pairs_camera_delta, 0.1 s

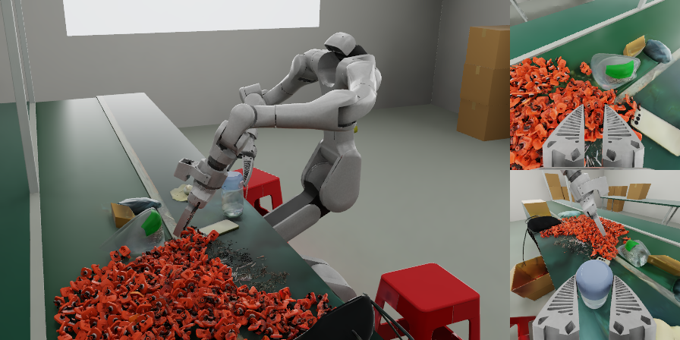R -78 40 1901, -23 84 -49, -95 -10 29, 83. L -221 173 1637, -46 79 41, 25 -32 91, 45. Camera 825, 0 -94 -34

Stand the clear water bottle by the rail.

R: position x=-39 y=-18 z=+6 rotation rx=-0.2 ry=+3.5 rz=+2.3 grip=-7 | L: position x=+0 y=+0 z=+0 grip=+1
